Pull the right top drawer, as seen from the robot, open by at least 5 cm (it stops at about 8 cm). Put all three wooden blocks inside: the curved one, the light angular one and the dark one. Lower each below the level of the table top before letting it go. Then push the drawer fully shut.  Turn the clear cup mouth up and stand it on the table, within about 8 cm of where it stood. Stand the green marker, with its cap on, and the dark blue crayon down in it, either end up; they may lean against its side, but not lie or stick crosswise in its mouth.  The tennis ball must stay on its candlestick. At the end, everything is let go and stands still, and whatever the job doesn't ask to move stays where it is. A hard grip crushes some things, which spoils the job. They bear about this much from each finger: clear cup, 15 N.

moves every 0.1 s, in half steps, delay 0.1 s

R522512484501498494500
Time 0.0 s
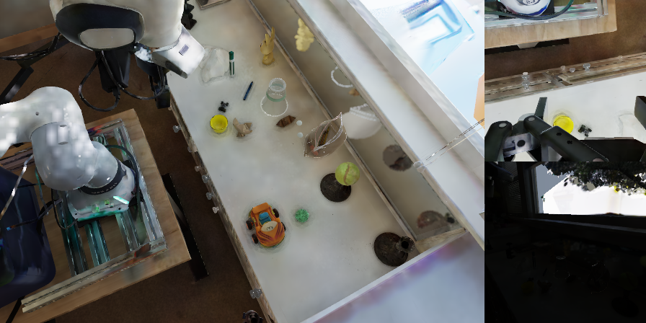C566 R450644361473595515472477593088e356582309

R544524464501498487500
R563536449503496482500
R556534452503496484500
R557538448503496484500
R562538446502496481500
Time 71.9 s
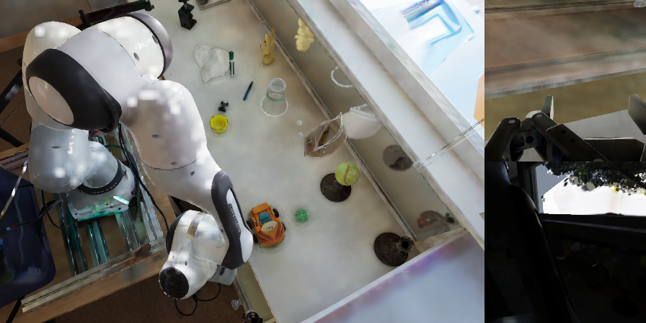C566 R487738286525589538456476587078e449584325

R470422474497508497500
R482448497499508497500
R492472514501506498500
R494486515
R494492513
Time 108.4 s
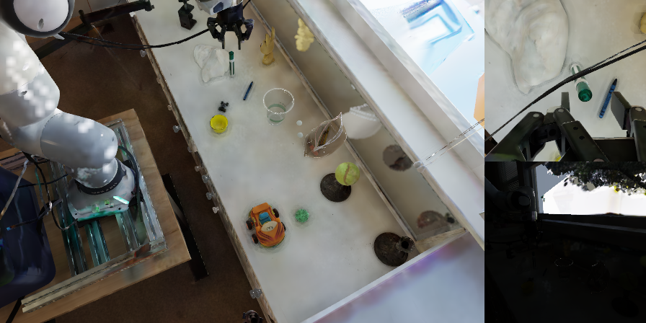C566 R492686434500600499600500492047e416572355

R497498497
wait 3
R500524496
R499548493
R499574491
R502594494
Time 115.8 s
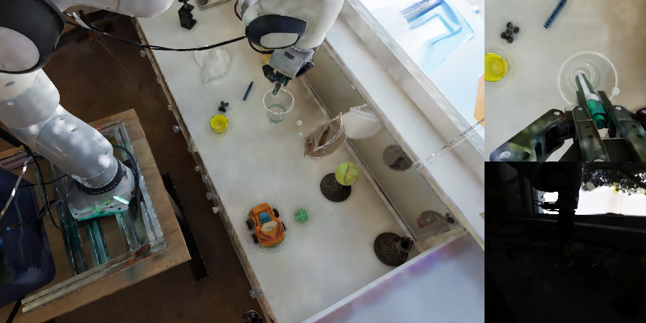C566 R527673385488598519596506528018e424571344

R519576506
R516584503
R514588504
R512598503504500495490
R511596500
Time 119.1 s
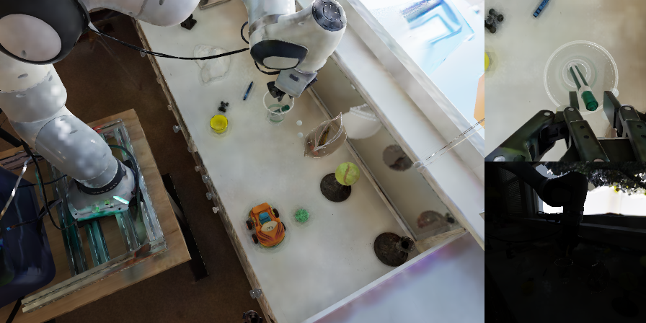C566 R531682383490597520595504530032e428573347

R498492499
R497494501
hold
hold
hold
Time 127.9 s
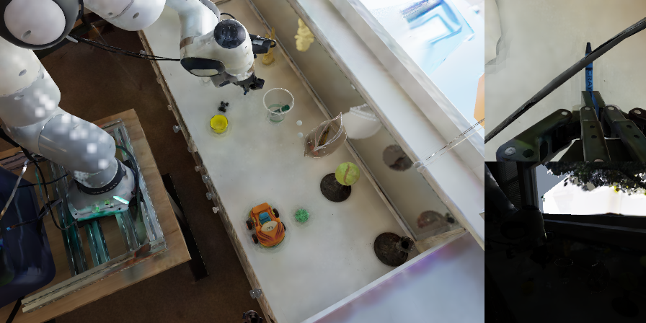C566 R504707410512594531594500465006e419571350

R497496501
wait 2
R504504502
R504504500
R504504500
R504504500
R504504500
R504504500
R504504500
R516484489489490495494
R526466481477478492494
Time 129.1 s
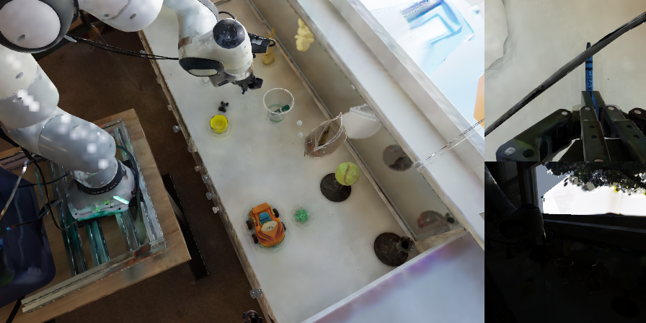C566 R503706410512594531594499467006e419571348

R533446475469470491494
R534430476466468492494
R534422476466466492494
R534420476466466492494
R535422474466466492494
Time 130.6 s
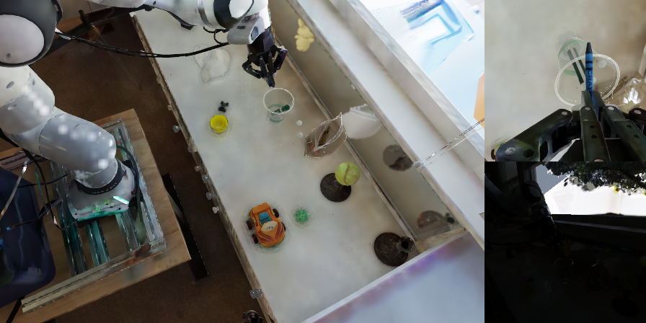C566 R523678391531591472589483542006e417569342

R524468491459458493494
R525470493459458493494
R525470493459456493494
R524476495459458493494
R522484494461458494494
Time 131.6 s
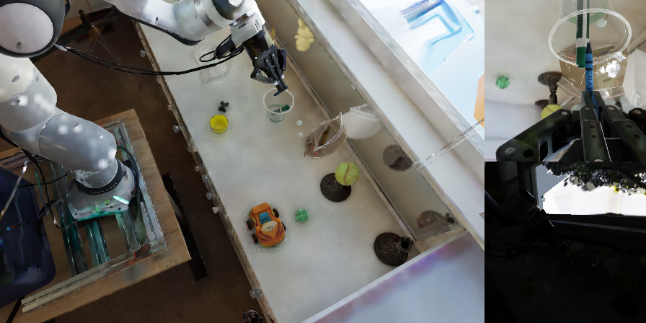C566 R529680385551572454567500574006e419571349

R503606514501494503494
R504584511502494501494
R505576509
R504570511504494502494
R502550510504496502494
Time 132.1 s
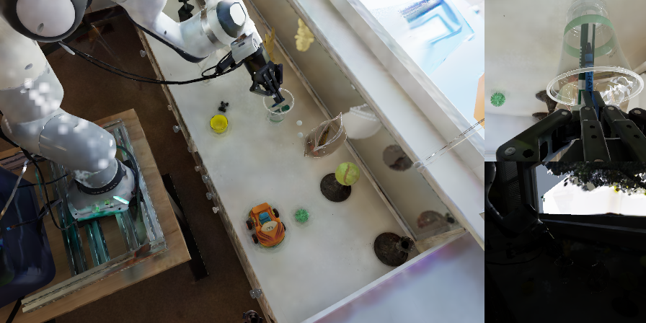C566 R529693386552572453566501575006e422574356

R502534510504496502494
R502520512504496502494
R503512512506494502494
R503508512506494502514
R503508512506494502511
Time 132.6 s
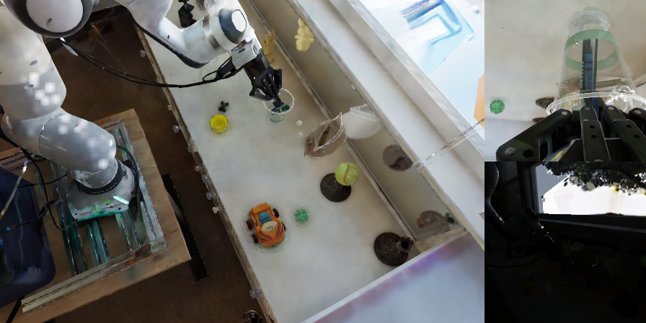C566 R530697386552572454566501575006e423575359

R501508507504496502511
R498506504
R497506503
R495504502
R495504502
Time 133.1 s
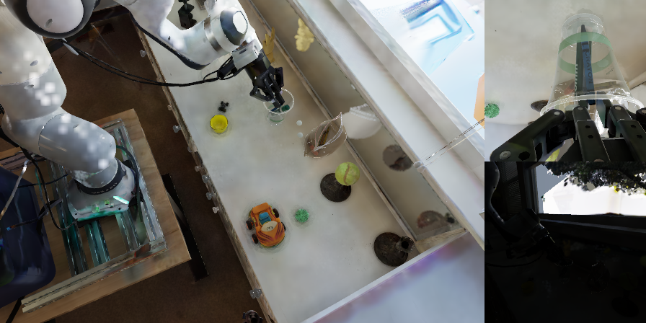C566 R530698387552573456565499576017e423575359

hold
hold
hold
hold
R486458513500500500509
R469420526500500500509
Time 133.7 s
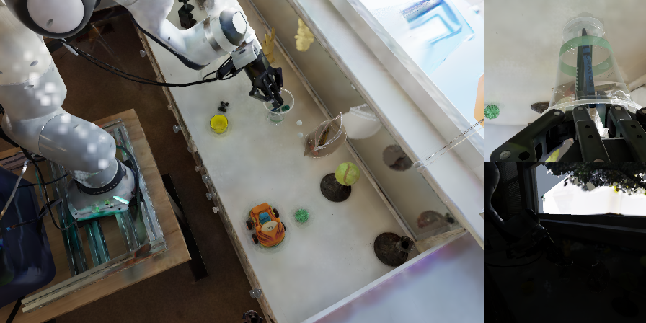C566 R529697388552573456565500576023e422574356

R471374522498500499531
R474338515499502502524
R479372504501502503521
R481418498500504504513
R481466494
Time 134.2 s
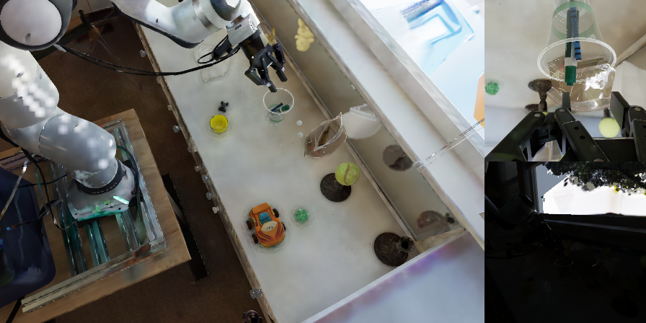C566 R528677391554572457564498577050e418571349

R480492496498504506500
R481502498498504506500
R481502498498504506500
R485500500
R491498501
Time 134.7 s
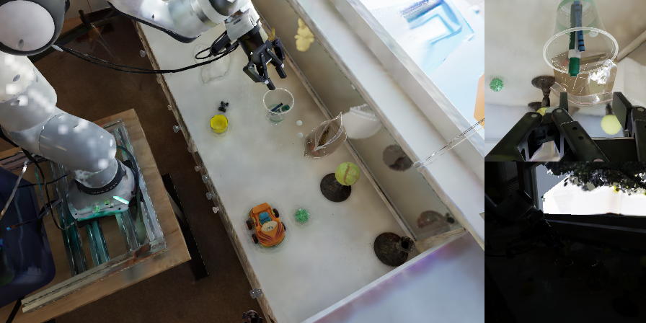C566 R526676390552573456565500576050e417570347

R496496498
R501496498
R503494497
R503494499
R502494501
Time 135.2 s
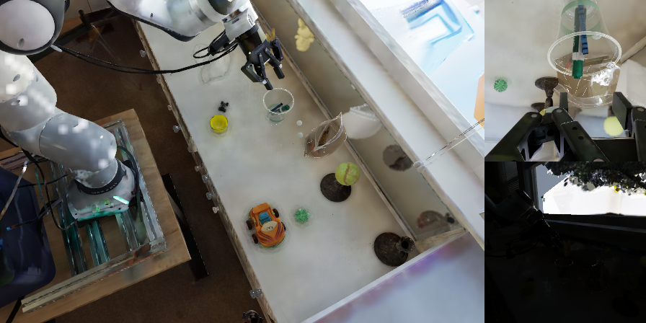C566 R526676390551573455565501576050e417570347

R502496501
hold
hold
hold
hold
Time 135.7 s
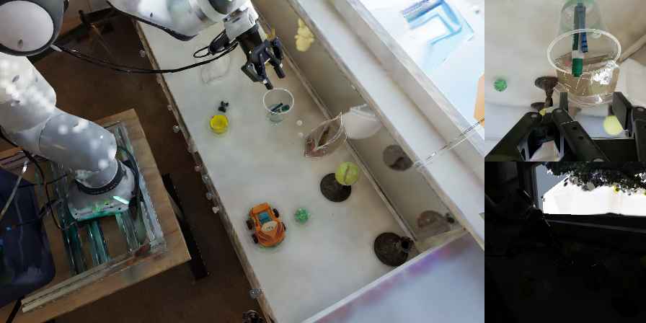C566 R526676390552573456565500576050e416570346

hold
hold
hold
hold
hold
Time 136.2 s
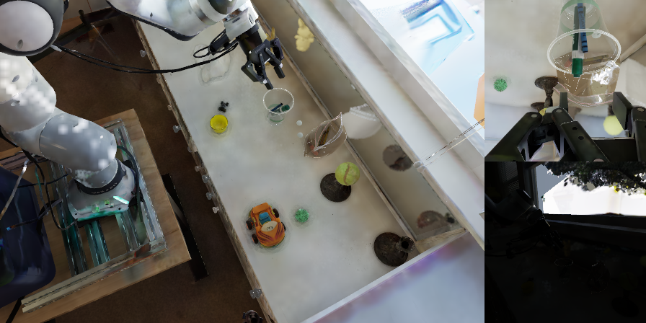C566 R526676390552573456565500576050e416570346

hold
hold
hold
hold
hold
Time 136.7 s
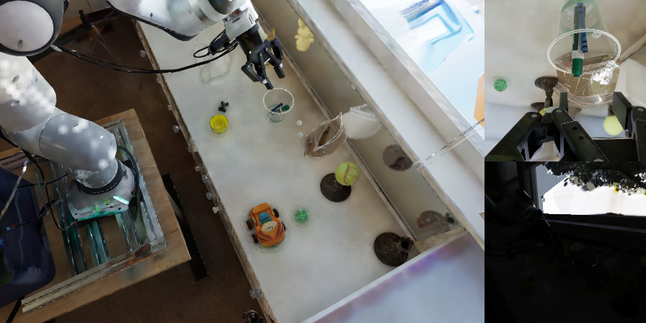C566 R526676390552573456565500576050e416570346

done
